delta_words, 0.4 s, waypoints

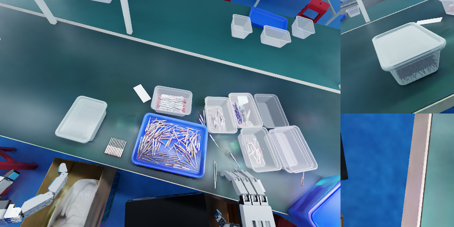R 278 621 -92, -13 99 8, -60 -2 -80, 119, tips -101 -43 147, -147 -178 140, -118 -196 137, -98 -225 130. L -413 525 8, -7 35 93, 100 -1 7, 106, tips -104 46 145, -136 172 142, -106 187 141, -75 199 139. Camera 631, 9 90 42, 100 -10 0

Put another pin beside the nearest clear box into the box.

R left 8 down 9 near 8 tipaway 1 cw 6 tipright 4 close 1t500500500i500500500m498497499r500500500 L right 1 open 3t501501500i500500500m501498500
